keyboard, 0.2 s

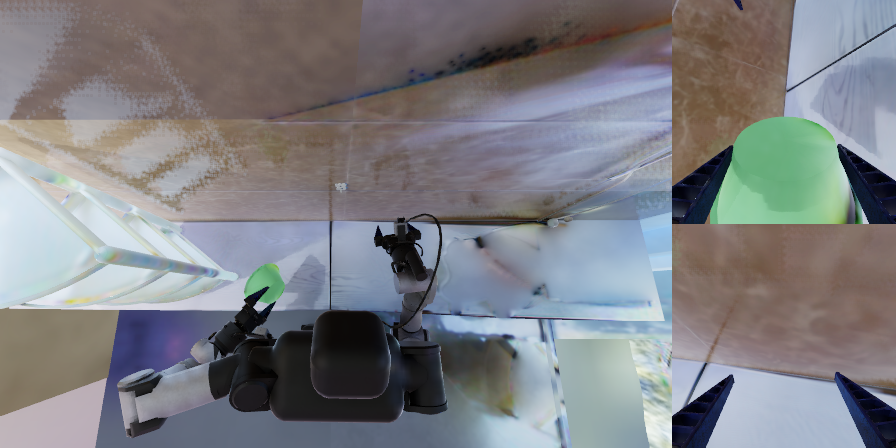R 212 1088 260, -13 57 81, 99 0 16, 103. L -253 1144 -5, 65 32 69, 10 86 -50, 101. Camera 1319, 0 97 24, 100 0 0

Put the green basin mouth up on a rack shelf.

L> a22 r9 s17 i4 q1 j6 x41
